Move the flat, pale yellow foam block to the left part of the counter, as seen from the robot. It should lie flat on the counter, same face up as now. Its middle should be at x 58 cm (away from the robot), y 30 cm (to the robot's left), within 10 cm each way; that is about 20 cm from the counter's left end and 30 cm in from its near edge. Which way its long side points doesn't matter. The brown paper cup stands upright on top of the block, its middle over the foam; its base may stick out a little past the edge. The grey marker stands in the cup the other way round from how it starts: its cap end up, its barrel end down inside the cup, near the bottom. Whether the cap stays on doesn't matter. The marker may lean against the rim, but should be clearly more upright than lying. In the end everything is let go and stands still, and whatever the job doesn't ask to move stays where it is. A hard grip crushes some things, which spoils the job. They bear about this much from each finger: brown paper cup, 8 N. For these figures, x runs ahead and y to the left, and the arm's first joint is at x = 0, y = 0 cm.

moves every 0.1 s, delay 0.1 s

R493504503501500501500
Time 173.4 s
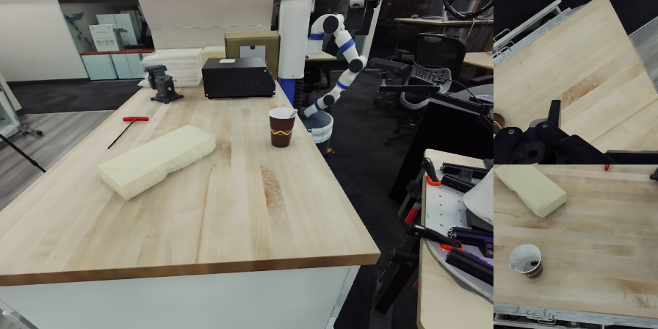C534 R542510352495599486449485415087e662437334

R486507507
R470517515503501504500
R458522521504501506500
R451527523505501506500
R449527524506501506500
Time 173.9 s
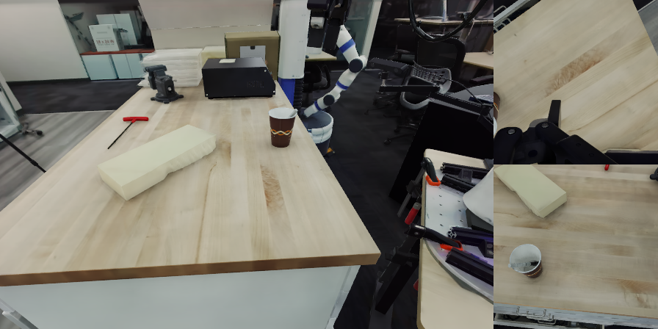C534 R529518358487599491449486415087e653436338

R447525525506501507500
R449526524505501507500
R450526525505502506500
R449526525506502506500
R448527524506501506500
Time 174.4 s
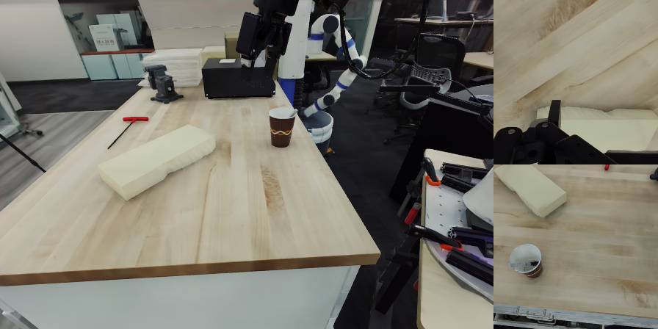C534 R501532371475597501449487415087e630436348

R448526524505501507500
R448526526505502507500
R449526526506502507500
R449526524506501506500
R448526524506501506500
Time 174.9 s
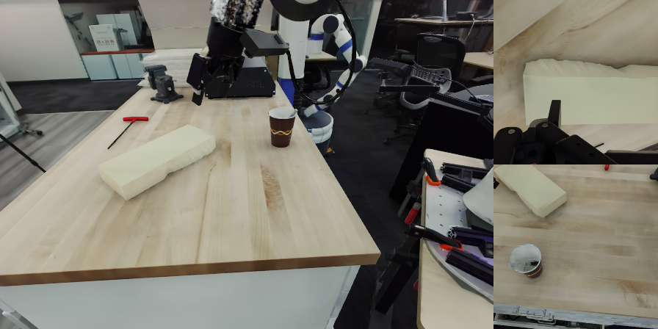C534 R474546383463592511448489415087e607446360

R447525526506502506500
R447526525506502507500
R447526524505501507500
R448525525506501507500
R447525526506501507500
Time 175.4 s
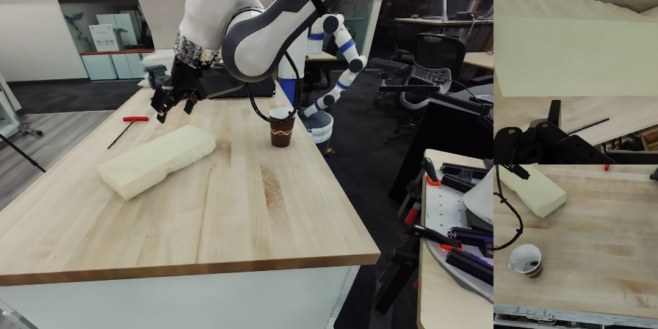C534 R447561396452585520448490415087e585466366

R446525525506502507500
R451524524505502506500
R455520522505501506500
R469512514504501504500
R480507509502501502500
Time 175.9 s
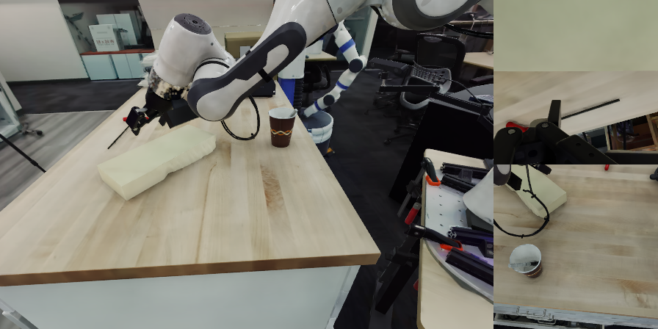C534 R423573407443577528447491416087e570495368

R492501503
R497499501
hold
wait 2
R500504501
R499507502501500501500
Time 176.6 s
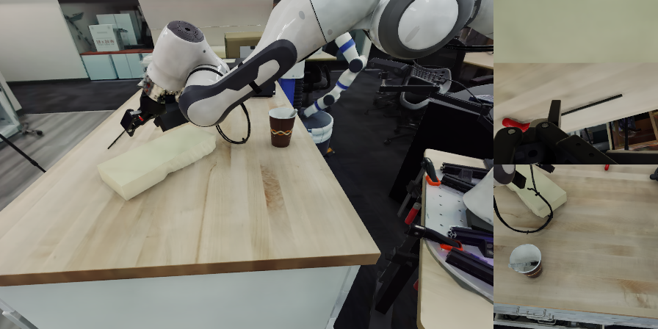C534 R419574408442576529446492416087e568504368

R497515506
R496520508501500503500
R496522508501500503500
R497520508502500504500
R502512502
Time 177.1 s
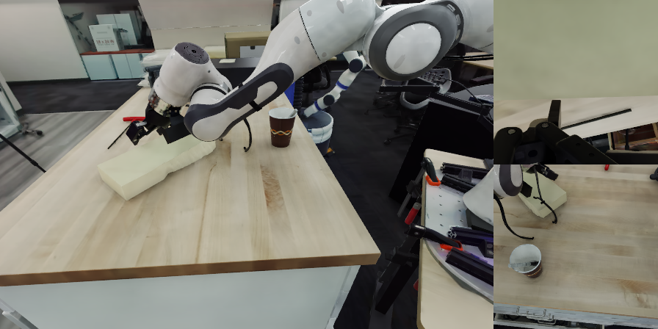C534 R418583411440574530447491416087e567512369

R506506496
R516501488499500497500
R523500483498501495500
R530500478496502493500
R532501476496502491500
